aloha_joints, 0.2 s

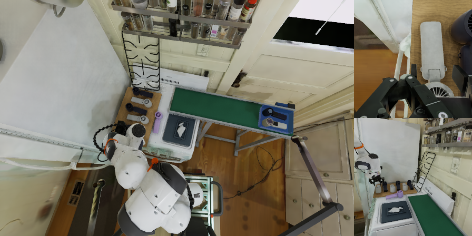R joints 14 -1 35 -153 67 164 83, 319 350 106, 6 44 -90, 99 -14 0, 54. Camera 132 -7 1152, 31 3 -95, 6 -100 -1
[0.247, -0.020, 0.616, -2.662, 1.176, 2.869, 1.444, 0.62]

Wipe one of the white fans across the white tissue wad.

[0.250, 0.110, 0.621, -2.595, 1.217, 2.930, 1.358, 0.62]
